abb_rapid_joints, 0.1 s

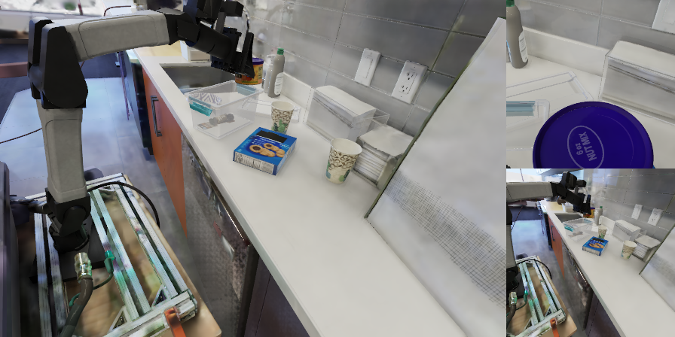R joints 26 101 107 -26 1 -6, 471 221 243, 85 40 -34, 45 -89 10, 71. Camera 195 -512 455, 36 74 -57, 93 -36 11
MoveAbsJ [26.0,101.0,107.1,-26.3,1.0,-5.7], vmax, fine, tool0;
g_MoveTo 71.0;

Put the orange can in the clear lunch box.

MoveAbsJ [30.0,107.1,116.5,-33.3,2.7,-7.3], vmax, fine, tool0;
g_MoveTo 30.4;
